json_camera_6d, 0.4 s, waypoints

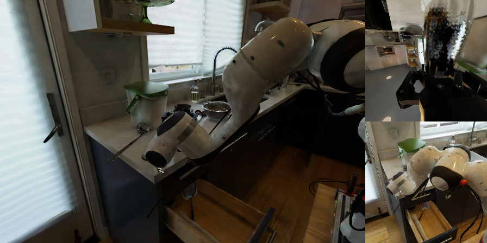R 5 -47 816, 24 -46 86, -97 -8 22, 70. Camera 419, 1 -93 -37
{"arm": {"position": [0.005, -0.047, 0.816], "rotation": [0.035, 0.886, 0.463, -0.971, -0.079, 0.225], "gripper": 0.070}}

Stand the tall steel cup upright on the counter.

{"arm": {"position": [-0.002, -0.018, 0.824], "rotation": [0.053, 0.899, 0.435, -0.968, -0.060, 0.242], "gripper": 0.035}}
